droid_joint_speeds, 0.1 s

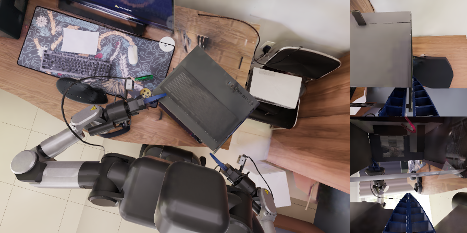R joints 57 -56 0 -123 26 -57 43, 123 -160 199, 49 86 -14, -7 -12 -99, 0. L joints 35 82 17 -142 11 -19 -55, 320 130 373, 58 -82 -2, 2 -1 100, 9. Camera 215 54 1076, 6 1 -100, 26 -96 0

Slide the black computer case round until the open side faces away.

[0.02, 0.10, -0.03, 0.00, 0.08, -0.05, 0.08, 1.00, -0.01, -0.04, -0.07, 0.03, -0.02, -0.02, 0.04, 1.00]
